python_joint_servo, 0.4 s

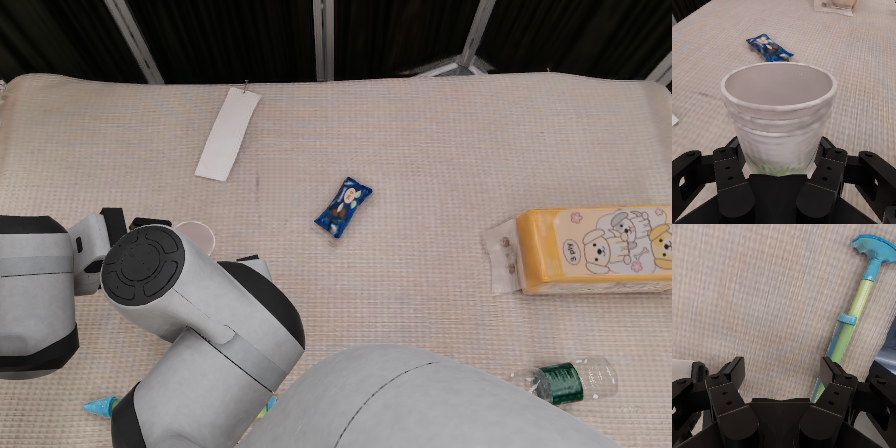R joints 25 2 31 -142 -1 144 83, 258 147 148, 0 1 -100, -94 -33 0, 70. L joints 16 8 2 -156 -81 129 113, 382 229 82, 30 -71 -64, -91 -40 2, 55. Camera 158 -18 852, 36 3 -93, 7 -100 0
right.servo_j([0.445, 0.034, 0.540, -2.487, -0.016, 2.521, 1.450])
right.gripper.move(0.070)
left.servo_j([0.278, 0.140, 0.044, -2.718, -1.420, 2.246, 1.967])
left.gripper.move(0.055)

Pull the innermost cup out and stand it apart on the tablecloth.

right.servo_j([0.454, 0.175, 0.518, -2.297, -0.127, 2.446, 1.519])
left.servo_j([0.361, 0.281, 0.095, -2.656, -1.380, 2.057, 2.112])
